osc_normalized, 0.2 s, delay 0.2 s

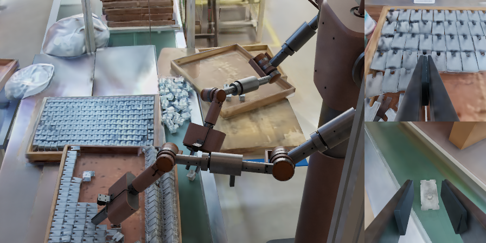R 550 49 29, 41 63 -66, 84 -55 -1, 32. L 872 402 155, 71 2 -70, 1 -100 -1, 0. Camera 705 1507 1312, -6 -80 -59, -100 8 0

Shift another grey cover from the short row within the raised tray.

[0.000, 0.000, 0.000, 0.000, 0.000, 0.000, 0.20, -0.003, -0.022, 0.000, 0.000, 0.000, 0.000, 1.00]
